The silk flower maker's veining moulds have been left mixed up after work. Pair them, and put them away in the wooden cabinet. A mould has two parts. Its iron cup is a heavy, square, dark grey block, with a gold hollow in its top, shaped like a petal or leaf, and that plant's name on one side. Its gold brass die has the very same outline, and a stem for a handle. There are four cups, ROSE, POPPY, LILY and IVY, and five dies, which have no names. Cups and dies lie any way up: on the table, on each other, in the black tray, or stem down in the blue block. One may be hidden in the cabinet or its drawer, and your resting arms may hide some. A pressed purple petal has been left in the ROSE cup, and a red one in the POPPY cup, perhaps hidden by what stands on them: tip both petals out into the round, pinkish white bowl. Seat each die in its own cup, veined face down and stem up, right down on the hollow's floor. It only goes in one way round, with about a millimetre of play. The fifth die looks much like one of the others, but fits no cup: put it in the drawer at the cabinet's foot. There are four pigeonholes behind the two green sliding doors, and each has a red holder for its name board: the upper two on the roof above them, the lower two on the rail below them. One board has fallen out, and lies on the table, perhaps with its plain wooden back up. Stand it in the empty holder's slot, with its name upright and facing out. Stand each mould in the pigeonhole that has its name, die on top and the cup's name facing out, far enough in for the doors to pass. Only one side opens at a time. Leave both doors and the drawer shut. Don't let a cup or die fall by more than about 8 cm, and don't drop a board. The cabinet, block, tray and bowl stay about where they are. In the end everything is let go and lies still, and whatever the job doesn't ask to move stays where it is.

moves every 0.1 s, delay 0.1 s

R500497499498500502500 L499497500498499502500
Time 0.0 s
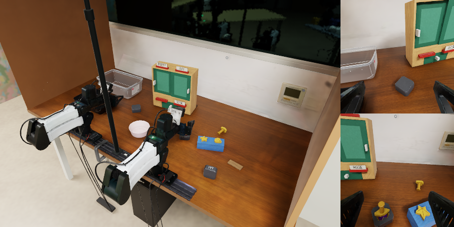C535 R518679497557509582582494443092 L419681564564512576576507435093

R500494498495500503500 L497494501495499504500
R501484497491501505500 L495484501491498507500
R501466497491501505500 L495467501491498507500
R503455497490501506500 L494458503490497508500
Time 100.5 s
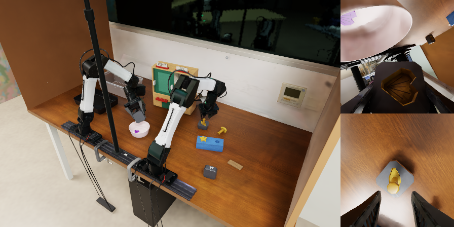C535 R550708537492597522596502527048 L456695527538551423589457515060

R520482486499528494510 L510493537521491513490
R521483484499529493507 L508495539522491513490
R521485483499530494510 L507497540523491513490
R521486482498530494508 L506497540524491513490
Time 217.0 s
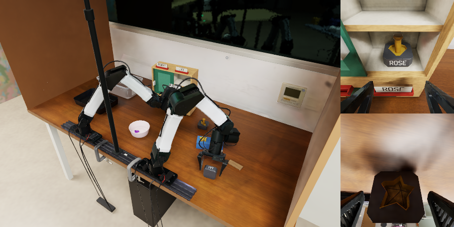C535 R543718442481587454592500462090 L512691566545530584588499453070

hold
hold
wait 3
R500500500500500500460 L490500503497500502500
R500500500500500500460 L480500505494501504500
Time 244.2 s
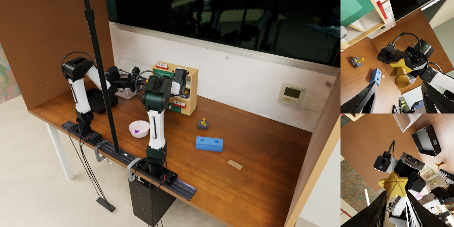C535 R473657551420513559479585452027 L465659557597489480481412456061

L508491502503499498500
L507492501503499498500
L507492501503499498500
L507492501503500498500
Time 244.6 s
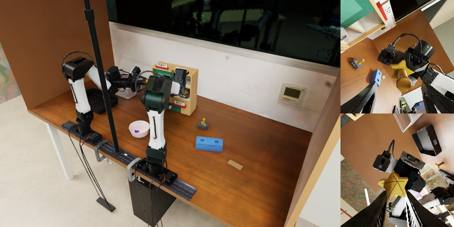C535 R473656551420513559479585453027 L466659557597488481481413455061

L505493501
L503496501
L501498500
hold
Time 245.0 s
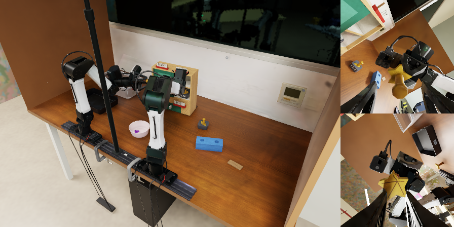C535 R473656551420513559479585453027 L467657558597487481480414453061

hold
hold
L500500500500500500460
L500500500500500500460
L500500499500500500461
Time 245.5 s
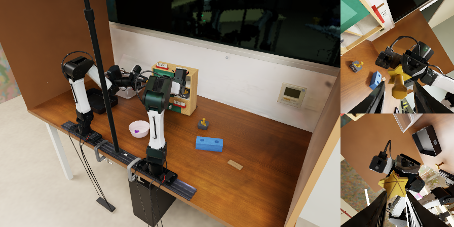C535 R473656551421513559479585453027 L467657558597487481480414453030

L500500500500500500479
L500500500500500500483
L500500500500500500483
L500500500500500500483
hold
R500500500500500500528
R500500500500500500528
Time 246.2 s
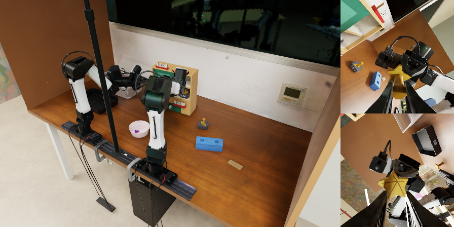C535 R473656551421513559479586453030 L467657558597487481480414453018

R500500500500500500522
R500502500
R510502495
R519501489
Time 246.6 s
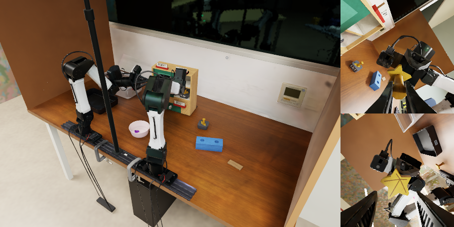C535 R472656551420513559479585453054 L467657558597488481480414454018

R526498484500501499500 L494501501500499501490
R530494482504502497500 L489504503
R526493483508506490500 L499509501500498505490
R521494486510509484500 L509514498500497508490
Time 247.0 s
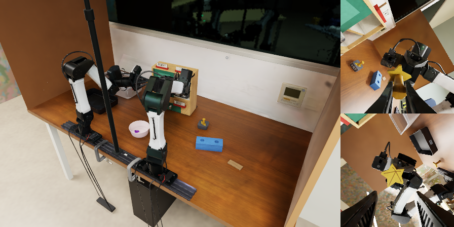C535 R479656546422516561477583449054 L467658558598489481482413455018

R521498487509512480500 L518516494503497510490
R524505489506515478500 L525509491508496509490
R527513489503516478500 L527507490512497509490
R529519487501516478500 L527507489515497510490
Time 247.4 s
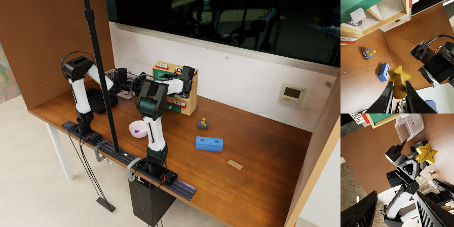C535 R484651541432522570489591460054 L474670555598507482500408461018

R524521491499512483500 L518500494514497506490
R524525489497512483500 L516502492515498506490
R525527486495512483500 L517506489515500509490
R523524487496510485500 L515504488513501507490
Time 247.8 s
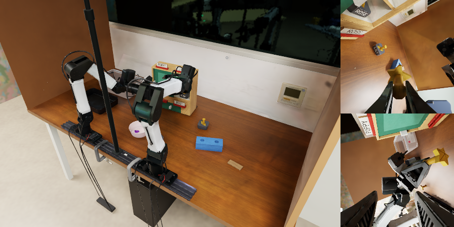C535 R489651537446532578501593463054 L481677550596524483514413453018

R525523485496510483500 L514504487515502508490
R528527482494511481500 L514511484515503511490
R532528477492512478500 L513516479516505514490
R534528475491511476500 L513517479517506514490
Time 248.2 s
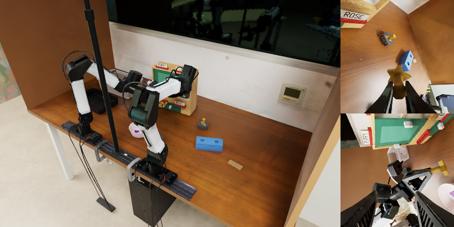C535 R495652532460541582514591461054 L484683542589541482525422443018

R536528475490510475500 L510517480518507514490
R538527475490509475500 L508517481518508514490
R538525473489508474500 L505515482518509513490
R538523472487508474500 L503514482518510512490
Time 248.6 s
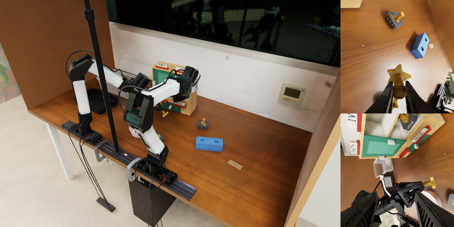C535 R505657523481556581532581451054 L486692532575564482534440428018

R538522471486506474500 L501512482517511512490
R539520471485506475500 L500511483517511512490
R540517470484504475500 L499509484517512512490
R539514470484504475500 L498508485516512512490
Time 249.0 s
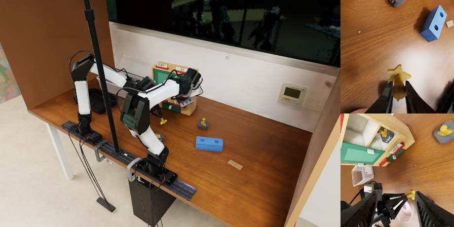C535 R513662515498567574545567441054 L485697524561577483532456416018

R539513469482502476500 L497506486516513511490
R538514468481502477500 L496505487516514511490
R538513468479501478500 L495504489515514511490
R537515468478501479500 L495503490515515511490
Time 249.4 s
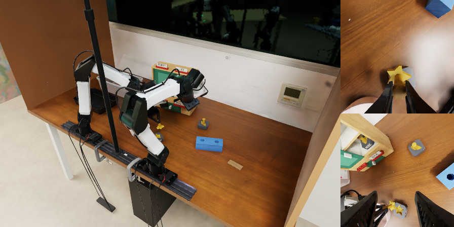C535 R522664507515576563557546431054 L481701518545588488524475406018

R536515468477500481500 L495502491515515510490
R534516469476501484500 L495501491514515510490
R526515477481501489500 L498499496510510506490
R523513480483501491500 L499499497510510506490
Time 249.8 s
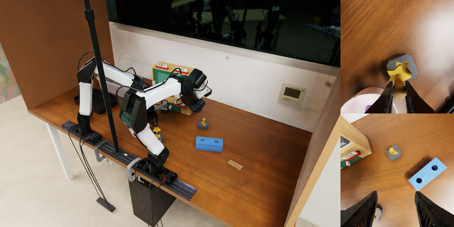C535 R531666499530582549564521426054 L478702513531595494510490401018

R521513480483501493500 L496498497511512508490
R517512483486501496500 L498499497508509506490
R515512485488502497500 L501500498508509506490
R514511486489502497500 L502500499508509507490
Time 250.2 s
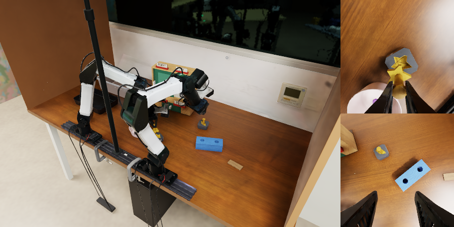C535 R535667495536584540566507425054 L477702511522597500499500400018

R511510488491502499500 L504504500506507506490
R509510490492502500500 L506506501504504504490
R507510492494502501500 L505507503502501503490
R507510493495502502500 L504507502
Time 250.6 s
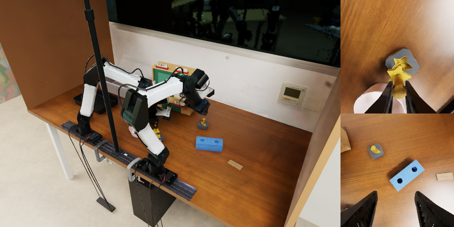C535 R536667494539584537567502425054 L479703511517599504491505401018

R506510494495503502500 L504507502501499503490
R506510494495503502500 L504507501500499503490
R504508495496502502500 L503505501
R503504496 L500502501
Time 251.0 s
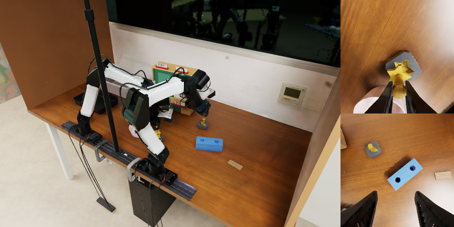C535 R537669493538586534566500425054 L480705511514599504491506401018

R501502498
hold
hold
hold
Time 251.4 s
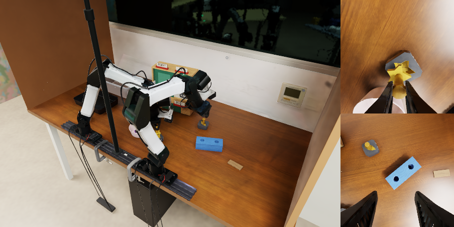C535 R538669492538587532565499424054 L480706511514599504491506401018

hold
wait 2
L500502500500502501490
L500502499499504501490
L500502498499506501490
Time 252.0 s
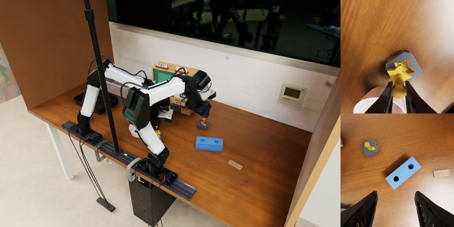C535 R538669492538587532565499424054 L480706511513599504490506401018

L499502497499507501490
L499502497498508501490
L499502496498508502490
L499502495498508502490
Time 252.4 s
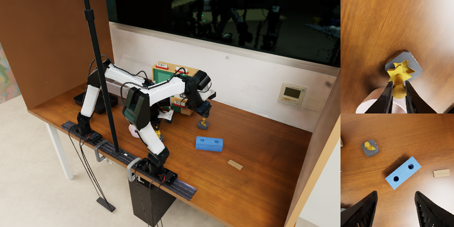C535 R538669492538587532565499424054 L480706511513599504484506401018

L500502495498508501490
L500502495497508501490
L499502495497509501490
L499503495498507502490
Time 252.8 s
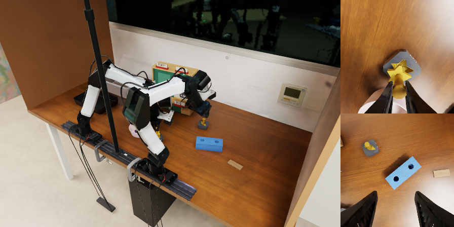C535 R538669492538587532565499424054 L480707510511599502477505403018

L498504496498505502490
L499506497498503502490
L498507497498502502490
L498507497498501502490
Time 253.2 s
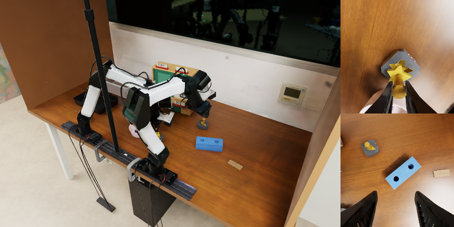C535 R538669492538587532565499424054 L479708509509600502473504404018

L498507497
L499505498
L498504498
L497503498
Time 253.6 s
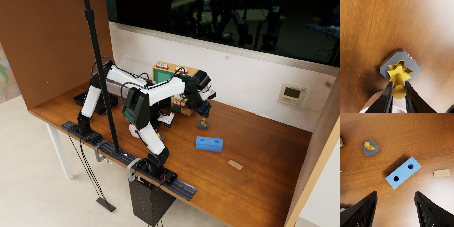C535 R538669492538587532565499424054 L479709509508600501473504404018

L497503497
L497503498
L497503498
L497503498
L497503498
L497503498
L497503498
L497503499
L497503499
L497503499
L497503499
L497503499
L498503499
L498503498
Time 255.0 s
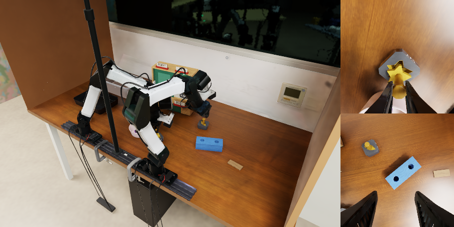C535 R538669492538587532565499424054 L479709509508600501472503404018

L500503499501506502490
L502503499502511501490
L504503500501505501490
L505503501501497501490
L507503501500489501490
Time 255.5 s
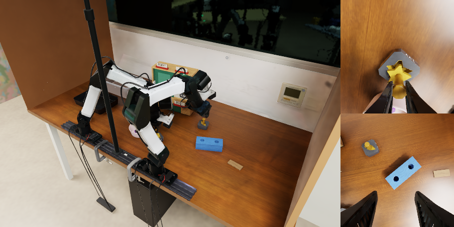C535 R538669492538587532565499424054 L479709509508600501467503406018

L509503501500485501490
L511503501500492501490
L511503501501501500490
L511503501502509500490
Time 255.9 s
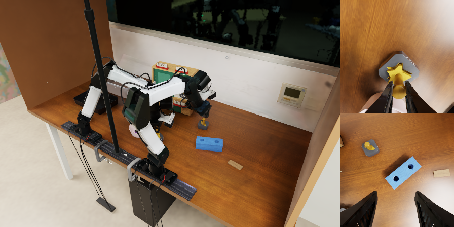C535 R538669492538587532565499424054 L480710508507600499474501403018

L511501503503513500490
L511497503503505499490
L512496503502497498490
L511498503502490498490
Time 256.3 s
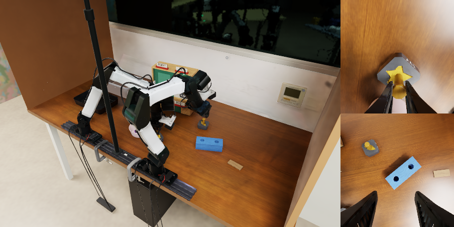C535 R538669492538587532565499424054 L481711508506600499467501406018

L510499503501485498490
L509502502502491498490
L507504501502498498490
L506506501503503498490
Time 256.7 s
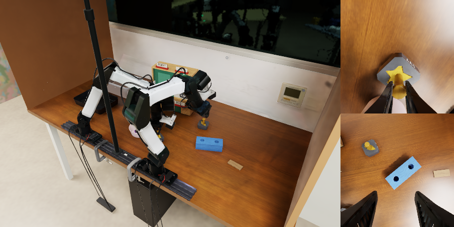C535 R538669492538587532565499424054 L481711508506600499474501403018

L504505501503503498490
L501505502503502499490
L500505502503502499490
L501504501503502500490
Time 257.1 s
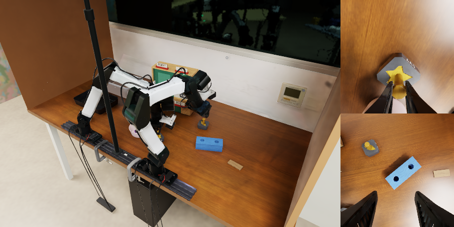C535 R538669492538587532565499424054 L481712508507600499473501404018

L501504501503501500490
L501504501503501500490
L501504502
L501504502503501500490
L501504502
L501503502
L501504502
L501503502
L501503501
L501503501
L501503502
L501504502502501499490
L500504503501500498490
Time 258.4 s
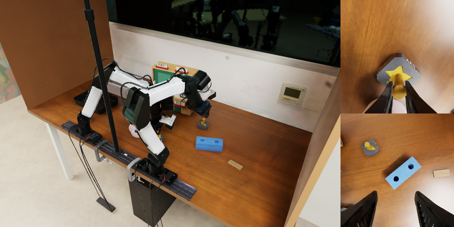C535 R538669492538587532565499424054 L481712508508600499472501404018

L500504503500500497490
L500504503500500496490
L499502503499500496490
L499502502499500496490
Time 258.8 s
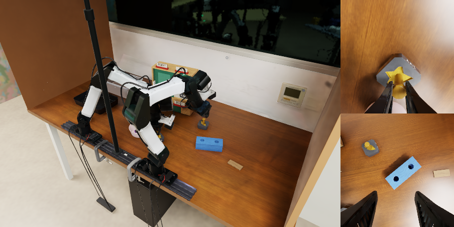C535 R538669492538587532565499424054 L481712508512599499472502404018

L499502501498500497490
L499502501498500497490
L499502501498500497490
L499502501498500496490
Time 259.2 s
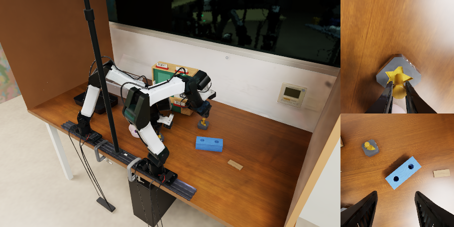C535 R538669492538587532565499424054 L481713508516599497471502404018

L499502501497500496490
L499502501497500496490
L499502501498500497490
L498502501498500497490
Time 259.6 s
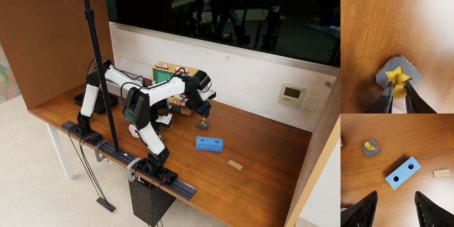C535 R538669492538587532565499424054 L481713508521598494472501404018

L499502501
hold
hold
hold
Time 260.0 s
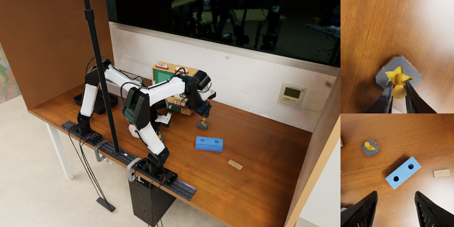C535 R538669492538587532565499424054 L480713508524597493471500404018

L499501501500500500519
L499502501500500500519
L497490502500500500515
L498475504
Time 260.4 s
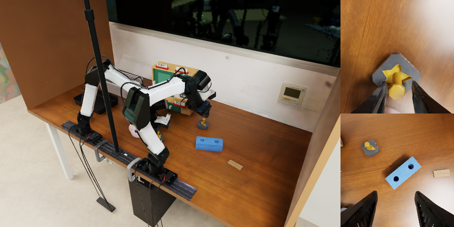C535 R538669492538587532565499424054 L479714508522597492471499404035

L500474504501505498513
L507473505501511496513
L512474506501517494522
L514477506502521493516
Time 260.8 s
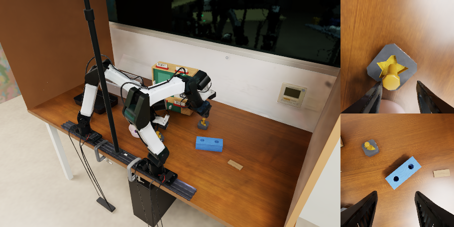C535 R538669492538587532565499424054 L476714508517598490465497407052

L512482506502523494523
L511486505501525494517
L511489505501526495521
L509493505501526496514
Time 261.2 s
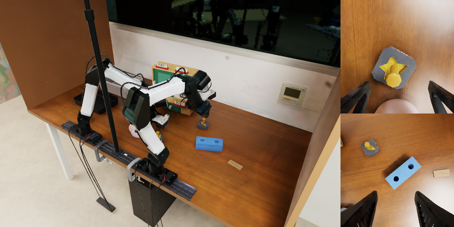C535 R538669492538587532565499424054 L477712509516598485442498419086

L509494505500526496506
L509494505500526495500
L510493505500525495500
L509492504500523495500
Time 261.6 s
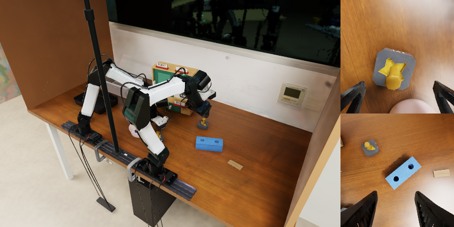C535 R538669492538587532565499424054 L477713510512597481423497436092

L509492504500519495500
L509492504499515495500
L509491504500509496500
L509490504500505496500
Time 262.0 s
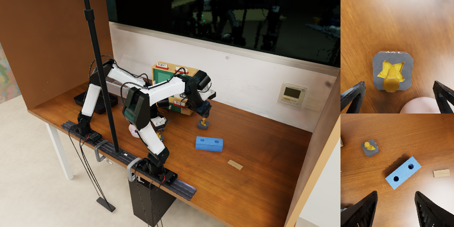C535 R538669492538587532565499424054 L477714510511597477413498450092

L509490503500502497500
L509490503
L509490504
L508490504
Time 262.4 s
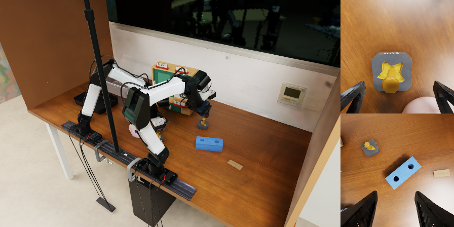C535 R538669492538587532565499424054 L477714509511597477412498453092

L507493504
L503496502
L502497501
hold
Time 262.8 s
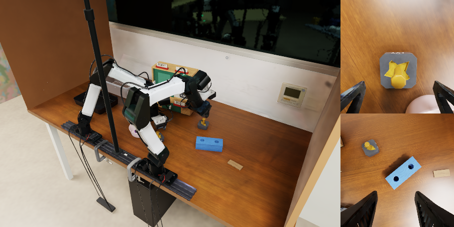C535 R538669492538587532565499424054 L479712510513596477412500452092

hold
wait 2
L501509498
L502516495500501500500
L500517495
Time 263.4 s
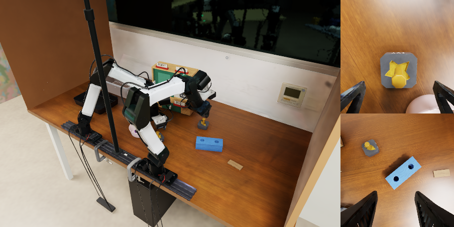C535 R538669492538587532565499424054 L479712510513596477412500452092

L497519494
L496519494
L494521493
L492519493
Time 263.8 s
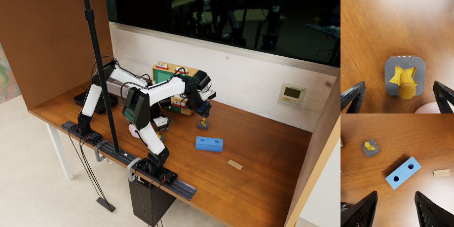C535 R538669492538587532565499424054 L481715510515596477412502452092

L492518493
L493516492
L493517491
L493518491
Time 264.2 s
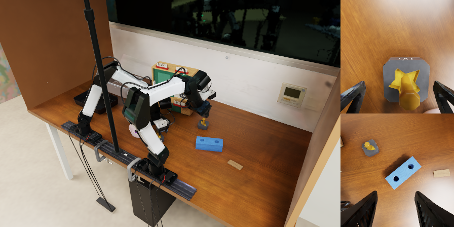C535 R538669492538587532565499424054 L481719510514596477412502452092

L493517492
L492514493
L491511493
L492510493
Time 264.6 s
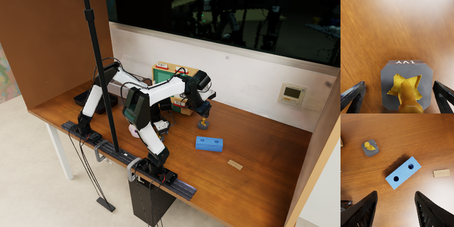C535 R538669492538587532565499424054 L482721510514596477412501452092

L492510493
L494507495
L497504498
L499502500
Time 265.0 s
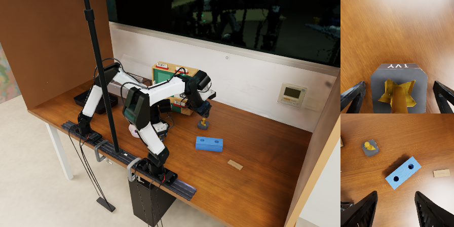C535 R538669492538587532565499424054 L480722508512596476412500453092

hold
hold
hold
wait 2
L500500500501500500460
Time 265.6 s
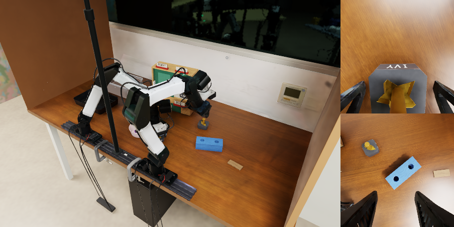C535 R538669492538587532565499424054 L480723508512596476412499453092

L500500500501500500460
L503489500501500499460
L506477499500500499460
L512466507500500498460
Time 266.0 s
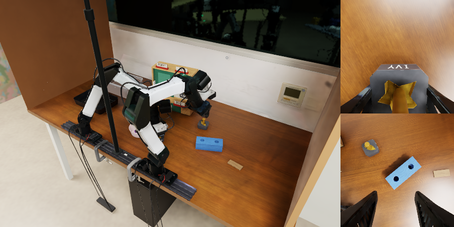C535 R538669492538587532565499424054 L479723508511597477412499453060

L519456514500500497460
L534455526499501492490
L542457536499501488490
L541462543499502488490
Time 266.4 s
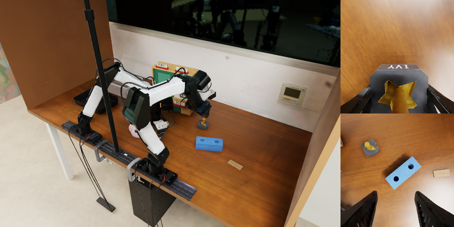C535 R538669492538587532565499424054 L482717513506598479412495452060

L529469531499503491490
L526473529498504491490
L526475533498504491490
L529475539498505490490
